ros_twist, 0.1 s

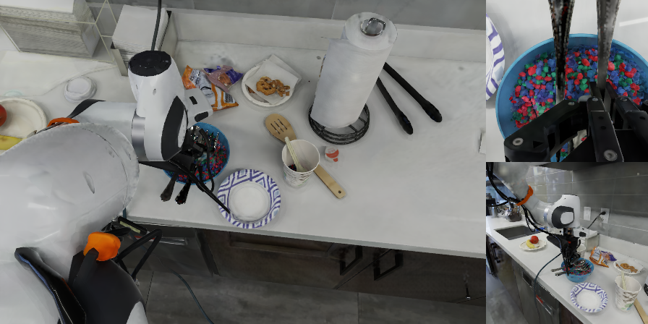R 582 -45 72, 0 0 -100, 27 96 0, 9. Camera 167 -207 873, 46 2 -89, 2 -100 -1

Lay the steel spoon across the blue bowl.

twist: {linear: {x: 0.000, y: 0.000, z: 0.000}, angular: {x: 0.00, y: 0.00, z: 0.00}}
gripper: {position: 0.000}
